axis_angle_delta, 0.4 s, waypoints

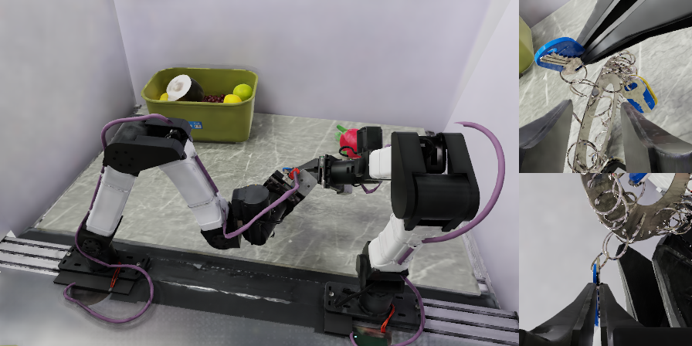R 237 -112 161, 27 87 -41, -76 -6 -64, 3. L 212 -84 134, 96 -28 3, -23 -83 -50, 35. Camera -452 -143 705, 77 14 -62, 17 -98 0

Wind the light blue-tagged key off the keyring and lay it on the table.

right position: 0.4 0.0 -0.6; rotation: -0.32 0.13 -0.94 2.5; gripper: 0.0
left position: 0.4 0.3 -0.5; rotation: 0.81 0.20 0.54 1.6; gripper: 3.4
